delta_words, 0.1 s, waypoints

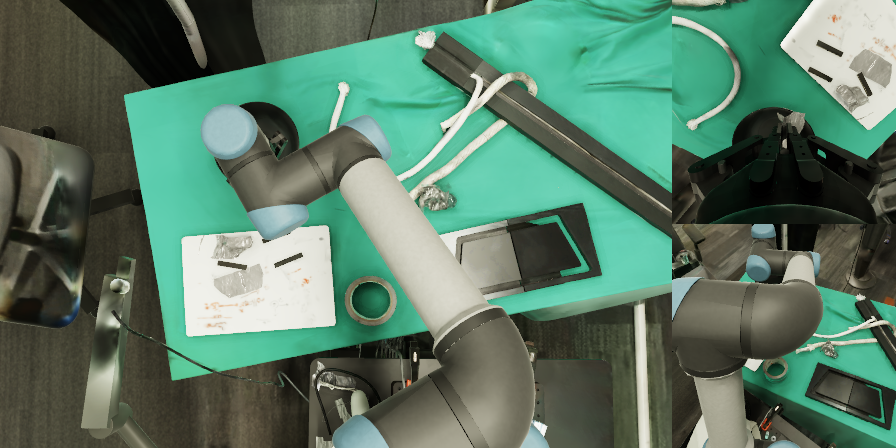R -137 1115 216, 5 100 1, -71 5 -70, 6. Camera 1218, -1 99 10, 100 1 0

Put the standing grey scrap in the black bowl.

R left 3 down 5 away 44 ccw 3 close 5
